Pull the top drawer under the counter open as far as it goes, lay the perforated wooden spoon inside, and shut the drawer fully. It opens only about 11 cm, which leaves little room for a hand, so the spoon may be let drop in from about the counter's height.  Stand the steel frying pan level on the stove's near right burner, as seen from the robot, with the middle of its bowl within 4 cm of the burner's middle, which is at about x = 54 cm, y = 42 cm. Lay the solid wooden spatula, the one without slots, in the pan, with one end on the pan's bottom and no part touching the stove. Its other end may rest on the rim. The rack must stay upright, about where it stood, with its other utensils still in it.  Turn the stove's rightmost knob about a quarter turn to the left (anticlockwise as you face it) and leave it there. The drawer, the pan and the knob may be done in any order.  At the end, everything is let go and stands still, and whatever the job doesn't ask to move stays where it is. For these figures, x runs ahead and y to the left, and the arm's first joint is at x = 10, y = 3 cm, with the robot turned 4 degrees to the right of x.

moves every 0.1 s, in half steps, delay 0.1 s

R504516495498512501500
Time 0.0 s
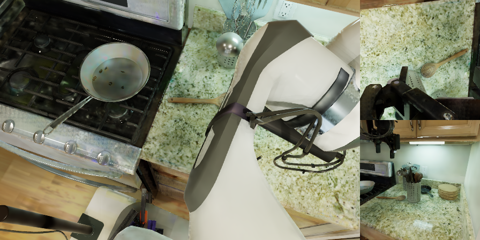C565 R546649318482597515413477543088e487582211

R507530490496524505500
R513548483494538507500
R521560479494548507500
R522566475493554508500
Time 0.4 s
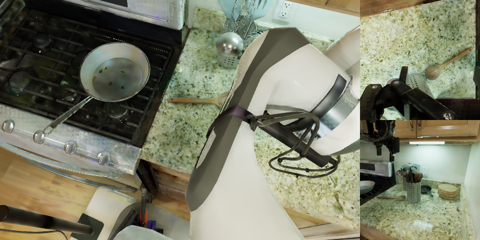C565 R547653316482597514418477553088e487582211

R522570475493556508500
R522572475495556509500
R522574475495556509500
R524576474495556509500
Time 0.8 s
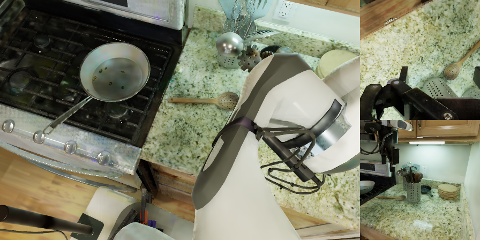C565 R551663312482597515436477573088e485582212

R525578472493558508500
R527580470493558510500
R530584469495558511500
R532586468495556509500
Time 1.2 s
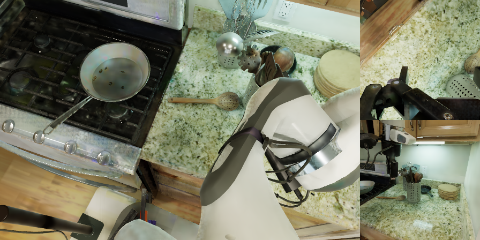C565 R555675308482597516459477588088e484581215

R535586466495554509500
R524564474496542507500
R524562474498540508500
R528566475498544508500
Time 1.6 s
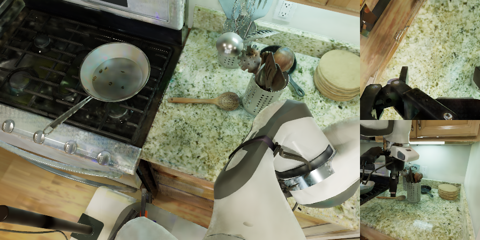C565 R559687303482597518482479596088e485580220

R525556478498538506500
R527564472498540508500
R529570471498542508500
R526562474498536506500
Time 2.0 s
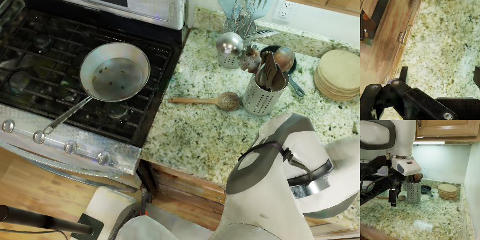C565 R563696299482596520501480598088e488578224

R527568470496540507492
R530572469496542507492
R527562472498538506494
R528570469498540506486
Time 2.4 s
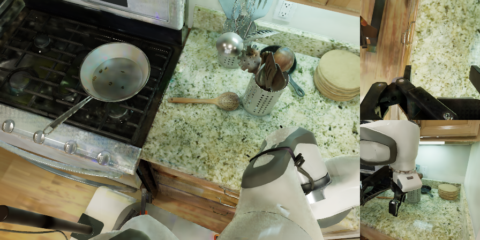C565 R566706295483596521519482596080e493577229

R528574467498544508486
R523560471498538506486
R522566467496542505480
R524572467496546505486
